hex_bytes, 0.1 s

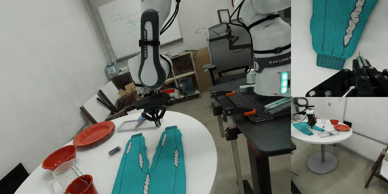R -57 382 731, 0 100 2, -100 0 -1, 1. Camera 439, -10 30 95, 95 30 0

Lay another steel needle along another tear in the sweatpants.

8517DD82280380B8CFFFA
